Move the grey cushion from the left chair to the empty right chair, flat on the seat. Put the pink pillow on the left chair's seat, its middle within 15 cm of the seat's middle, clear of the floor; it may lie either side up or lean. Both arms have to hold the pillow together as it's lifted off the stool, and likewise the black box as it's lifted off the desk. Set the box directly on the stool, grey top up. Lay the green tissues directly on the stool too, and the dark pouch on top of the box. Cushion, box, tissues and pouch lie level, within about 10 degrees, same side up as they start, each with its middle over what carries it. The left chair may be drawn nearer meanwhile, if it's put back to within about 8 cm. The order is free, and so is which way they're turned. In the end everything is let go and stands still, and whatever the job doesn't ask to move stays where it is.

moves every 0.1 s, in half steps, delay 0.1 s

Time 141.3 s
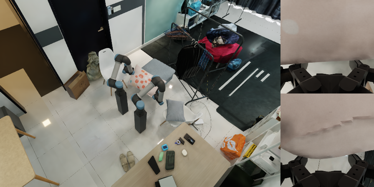C553 R581999682512583554550448569082 L453999801536593513450531419084

R502480530496500507500 L519476526494504506500
R502480530494500506500 L519476526496504507500
R502480530496498507500 L519476526496504507500
R504482531496498507500 L518476528493502507500
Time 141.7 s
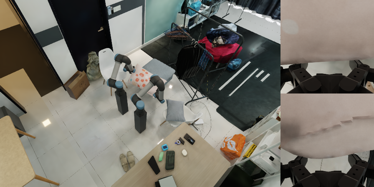C553 R582999686508586550553454571082 L455999806531595509447525419084

R502482530496500507500 L519478526494502506500
R506484532496500507500 L519482526494502506500
R506484535497500505500 L521484527497502505500
R508486536498498503500 L521486530495502504500
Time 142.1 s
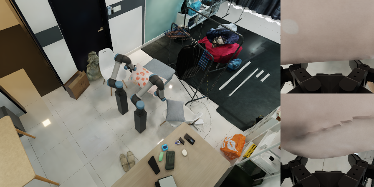C553 R583999689505588547556458572082 L457999810527596505446520418084

R508486536498498503500 L520490529495500504500
R508486536497498505500 L521492527495500504500
R508486536497498505500 L519492526497502505500
R506486535497500505500 L519492526495502504500
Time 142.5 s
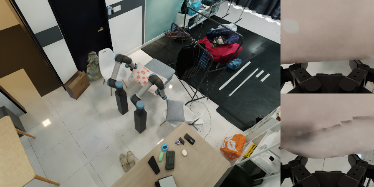C553 R585999694502589545557462573082 L459999816524597503446516417084

R506486535 L519494526495502504500
R508488536498500503500 L521496527495500504500
R508490536496498502500 L521496527495502504500
R508492536495498504500 L521496527495502504500
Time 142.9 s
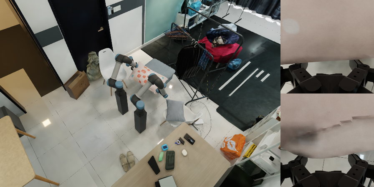C553 R587999699500590543558465574082 L461999821521598500445512417084

R506494535497498505500 L519496526
R508494536 L521498527497500505500
R505496534498498503500 L519498526
R505496534498498503500 L519498526495502504500
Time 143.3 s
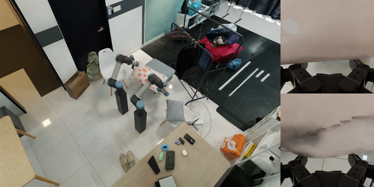C553 R590999705498591540559469575082 L464999826519598497445508417084

R505498534497498505500 L519498526496502502500
R505498536497500505500 L520498529495502504500
R505498536 L520498529
R505498536497500505500 L520498529496502502500
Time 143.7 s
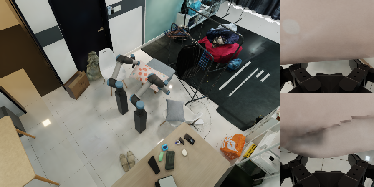C553 R592999710495592538559472575082 L466999832516599495444505417084

R506498535 L519498526496500502500
R505498534497498505500 L519498526495500504500
R505502534 L520502525
R506506535 L521506527
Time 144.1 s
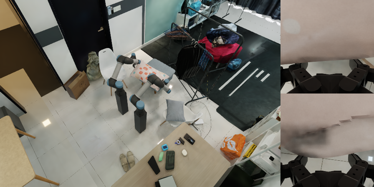C553 R594999715493593536560475576082 L468999837514599493445502417084

R506508535 L519510526
R505508534499498502500 L519510526
R504506531 L518508523497502501500
R502506530 L518506521
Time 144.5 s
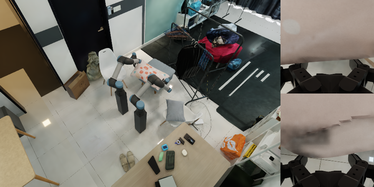C553 R596999720492593535560476576082 L470999842513599492445501417084

R502504527 L516506520
R501504524 L514506516
R499502521 L512504510
R496506517 L510506506
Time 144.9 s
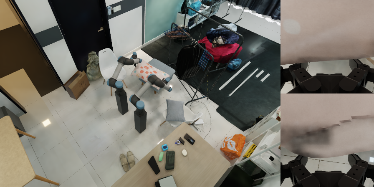C553 R598999723492593535560477576082 L472999846513599491444500417084

R498508515 L510508506
R498510515 L510512506
R498508515 L510510506
R496506514 L510508506
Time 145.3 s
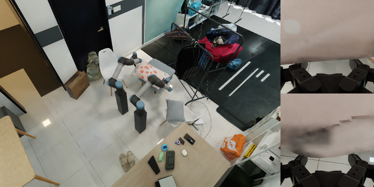C553 R599999725492593535560477577082 L473999847513599491444500417084

R494504513 L508506505
R494504510 L508506503
R494506510 L507508500
R495506508 L506508499
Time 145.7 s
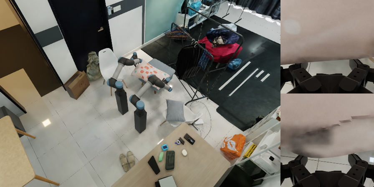C553 R599999726492593535560477576082 L473999848513599491444500417084

R495506508 L506506499
R493504507 L507504500
R493504507 L507506500
R495502508 L507506500
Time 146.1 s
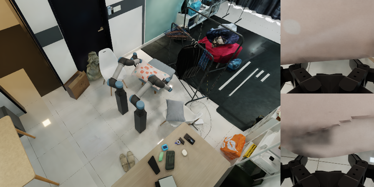C553 R599999726492593535560477577082 L473999848513599491444500417084

R495502508 L506506499
R493504507 L506504499
R491504506 L506504499
R491506506 L506504499
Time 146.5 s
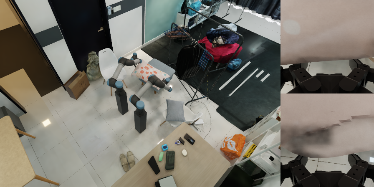C553 R599999726492593535560476576082 L473999848513599491444500417084

R491504506 L506504499
R491506506 L506504499
R491506506 L506506499
R492508505 L506506499
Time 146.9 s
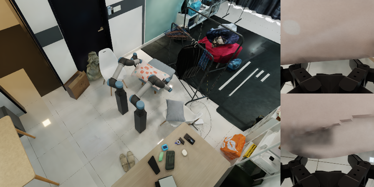C553 R599999726492593535560476576082 L473999848513599491444500417084

R492506505 L506508499
R492504505 L507504497
R492502505 L507504497
R492502505 L507502497
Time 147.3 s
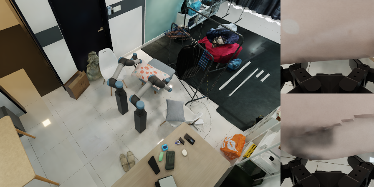C553 R599999726492593535560476577082 L473999848513599491444500417084

R495502504 L506500499
R495502504 L506500499
R495500504 L507500497
R495500504 L504502498
R495500504 L504502498
R496500502 L504500498
R496498502 L504500498
R496498502 L504500498
R496498502 L504500498
R496498502 L504500498
R496498502 L504500498
R493494503 L504496498
R492490502 L503490495
R487478499 L497480493
R485468498 L494470491
R489470502 L496476495
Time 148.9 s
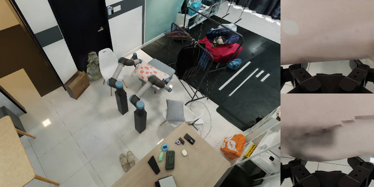C553 R598999726492593535560477577082 L473999848513599491444500417084

R491470504 L498474496
R488466504 L495472497
R485458502 L492462495
R488464504 L493468496
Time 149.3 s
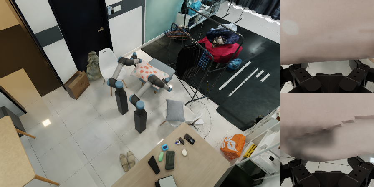C553 R596999725492593535560477577082 L472999847513599491444500417084

R488464504 L493468496
R486462503 L493468496
R483456501 L490462494
R487464501 L493470496
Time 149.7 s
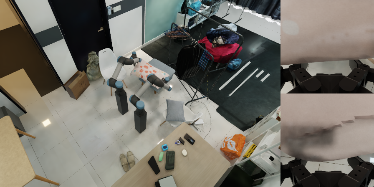C553 R595999724492593535560477577082 L470999846513599491444500417084

R487464501 L493468496
R486464503 L493468496
R485458502 L490460494
R486464503 L493470496
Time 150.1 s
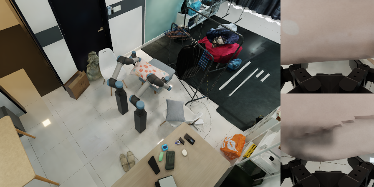C553 R593999724492593535560477577082 L468999845513599491444500417084

R491474504 L498480496
R494484506 L501490498
R496488507 L503492499
R496488507 L503492499
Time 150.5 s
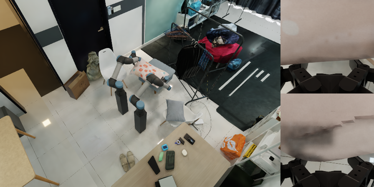C553 R592999723492593535560477577082 L467999845513599491444500417084

R496488507 L503492499
R496488507 L503492499
R496488507 L503492499
R496488507 L503492499
R496488507 L503492499
R496488507 L504492500
R496488507 L504492500
R496488507 L504492500
R496488507 L503494499
R496488507 L503494499
R492488509 L497492498
R486486510 L490490494500498500500
R483486513500496500500 L479490492
R480484513 L476490489500496500500
R481484514502494501500 L478490491
R481484514 L476488489501496498500
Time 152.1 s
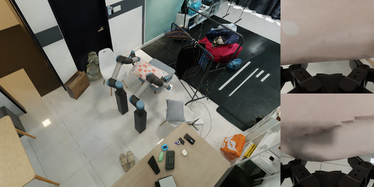C553 R590999724491594534559478578082 L463999843512599491446499416084

R481482514503494499500 L476488489
R479482515 L471488489501496498500
R479482515501494498500 L473488490
R481484514 L476488489501496498500
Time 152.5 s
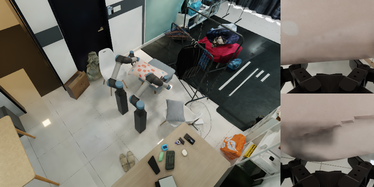C553 R587999725490594534557478579082 L457999841513599492448499415084

R481482514503494499500 L476488489
R481482514503494499500 L476488489500496500500
R479482515503494499500 L473488490
R479482515 L471488489500496500500
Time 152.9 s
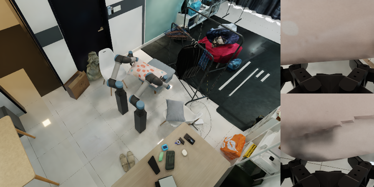C553 R585999726489594534556478580082 L453999840513599492449499414084

R478482517503494499500 L471490489499496497500
R478482517503494499500 L473490487
R481484514 L479490492501498498500
R483482513501496498500 L480488490501498498500
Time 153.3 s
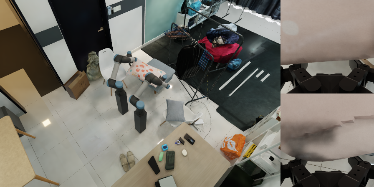C553 R582999728488593533554478581082 L447999838513599492451499413084

R481482514 L478488491501496498500
R479482515503494499500 L473488487
R476484516503494499500 L473490487501496498500
R476482516503494499500 L473490487
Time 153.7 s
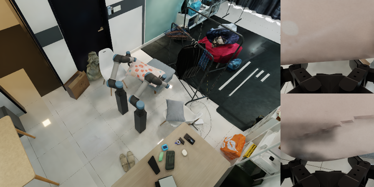C553 R579999729487593533552478583082 L442999836513599492453499412084

R476482516501494498500 L471490489500496500500
R480484513 L479488492
R480484513 L480490490500496500500
R480484513503496499500 L479490489
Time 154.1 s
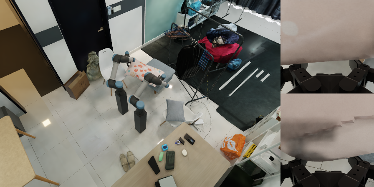C553 R577999730487594533550478584082 L437999834513599492455499411084

R477482514503494499500 L473490487501496498500
R476482516502494501500 L473488487501496498500
R476482516502494501500 L473488487
R476482516503494499500 L473488487501496498500
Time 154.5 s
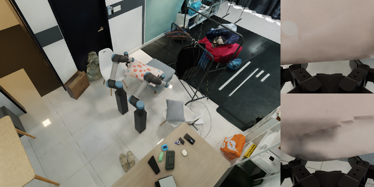C553 R574999731486594532548478585082 L432999832513599493457499410084

R480484513503494499500 L479490492
R480482513 L479490492499496497500
R479484515503496499500 L478490491
R476482516503494499500 L471490486501496498500
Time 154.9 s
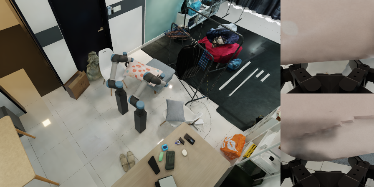C553 R571999732485594532546478586082 L427999830514599493460499409084

R476484516503494499500 L472490485500496500500
R476482516502494501500 L474490486
R476482516 L473490487500496500500
R479482515503494499500 L479490489
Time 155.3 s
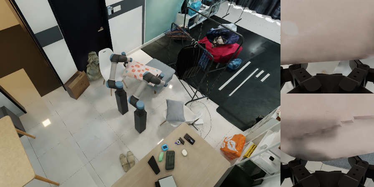C553 R568999734484594532544478587082 L422999828513599493462499408084

R479484515 L478490491501496498500
R479484515503494499500 L478490491
R476482516 L473490487501496498500
R476482516501494498500 L473490487
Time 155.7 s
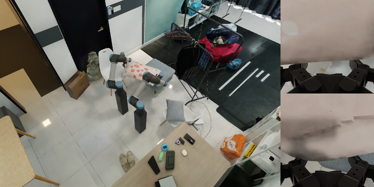C553 R566999735484593532543478588082 L417999827514599494463499407084

R475482517501494498500 L473490487501496498500
R475482517503494499500 L473490487499496497500
R479482515 L479490489
R479482515503494499500 L479490489501496498500
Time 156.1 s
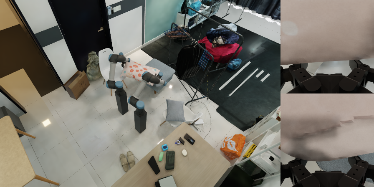C553 R562999736483594531540478589082 L412999824514599494466499406084

R477482514503494499500 L477490488
R476482516503494499500 L474490486500496500500
R473482516502494501500 L473490487
R475482517 L473490487500496500500
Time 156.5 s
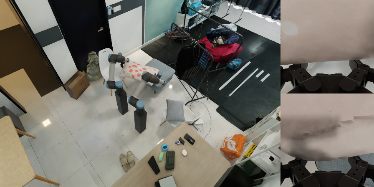C553 R560999738482593531538477590082 L407999822514599495468499405084

R473482516503494499500 L471490486501496498500
R479484515 L479492489
R479482515503494499500 L479492489501496498500
R477482514 L477492488
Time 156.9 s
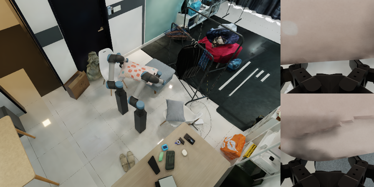C553 R556999739482593531536477590082 L402999820514599495470500405084

R473482516502494501500 L472490485500496500500
R473484516 L471490486500496500500
R472482518503494499500 L473490487
R473484516501494498500 L471490486501496498500
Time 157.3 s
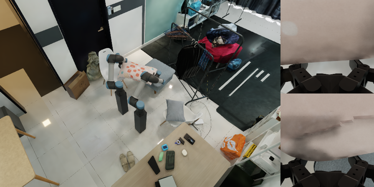C553 R553999741481593530534478591082 L397999818514599495472499404084

R477484514 L479492489
R477484514503494499500 L480492487501496498500
R477486514 L479492489
R473484516503494499500 L472490485499496497500
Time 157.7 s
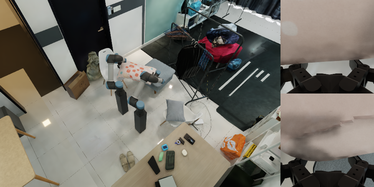C553 R550999742481594529532478592082 L393999816514599496474500403084

R470484517 L471490486499496497500
R470484517502494501500 L472490485
R473484516502494501500 L474492486500496500500
R479484515502494501500 L480492487
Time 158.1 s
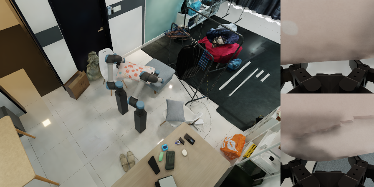C553 R547999744480594529530478593082 L387999814515599496477499403084

R477486514 L479492489500496500500
R474486514503494499500 L477492488
R470486517503494499500 L471492486501496498500
R470484517503494499500 L472492485501496498500
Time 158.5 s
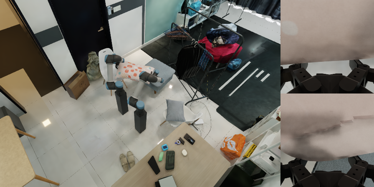C553 R544999745479593529528478593082 L383999812515599496479499402084

R470484517502494501500 L472490485
R471486515 L474490486501496498500
R476486516 L479492489
R474488514501496498500 L479492489500496500500
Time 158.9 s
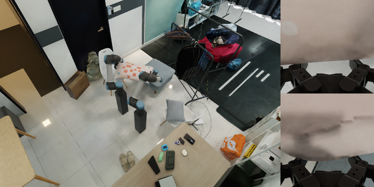C553 R540999747478593528525478594082 L377999810515599497481499402084

R474488514501494498500 L477492488500496500500
R470488514500494500500 L472492485
R469488516502494501500 L472492485501496498500
R469490516502494501500 L472492485
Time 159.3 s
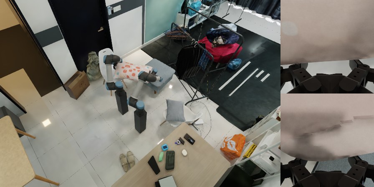C553 R536999749478594527523478595082 L372999807515599497484499401084

R469490516502494501500 L472492485501494498500
R474492512 L479492489
R474492512502496501500 L479492489
R473492513502494501500 L479492489501498498500
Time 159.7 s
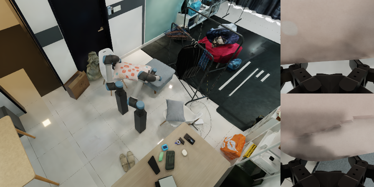C553 R533999751477594527521478595082 L368999805515599497486499401084

R469492516502494501500 L474492486501496498500
R467492515502494501500 L474490486
R467494515500494500500 L472490485500496500500
R467494515500494500500 L472490485500496500500
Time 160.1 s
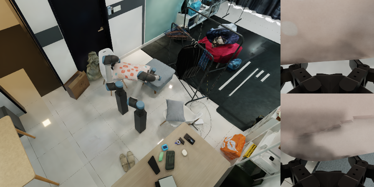C553 R529999753476593527518477596082 L362999803515599498489500401084

R473494513 L479494489
R472494511502496501500 L479494489501496498500
R471494512502494501500 L477494488
R467494515502494501500 L472492485501496498500
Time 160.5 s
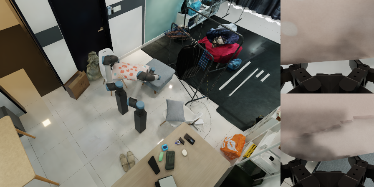C553 R526999754476594526516477596082 L358999801515599498491500400084

R467492515502494501500 L472492485501496498500
R467492515502494501500 L472492485499494497500
R465492514500494500500 L472492485
R471494512 L479492489
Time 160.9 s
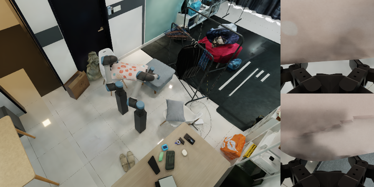C553 R521999756475593526514477596082 L352999798515599499494499400084

R471494512500496500500 L479492489500498500500
R471496512502494501500 L479492489500496500500
R464494515502494501500 L473492487
R464494515502494501500 L471492486501496498500
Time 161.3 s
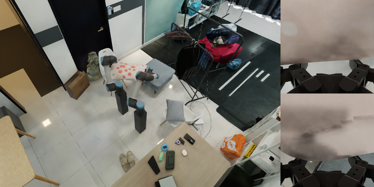C553 R517999758475593525511477597082 L347999796515599498496499400084

R464492515499494502500 L471492486501496498500
R465494514499494502500 L472492485501494498500
R471494512 L479494489
R469496511502496501500 L479492489
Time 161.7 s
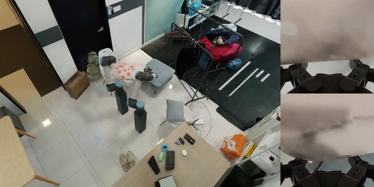C553 R513999760474594524509478597082 L343999794516599499499499400084

R468494513502494501500 L479492489500496500500
R464494515502494501500 L473492487
R464494515502494501500 L471492486500494500500
R463494514502494501500 L471492486
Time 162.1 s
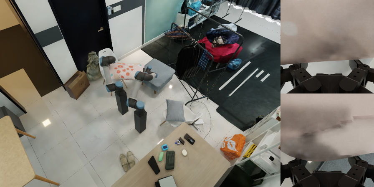C553 R510999762474593524507477597082 L338999792515599499501499400084

R463494514500494500500 L471494486501496498500
R468494513 L478494491
R468496513500494500500 L478494491501496498500
R466496512 L478494491
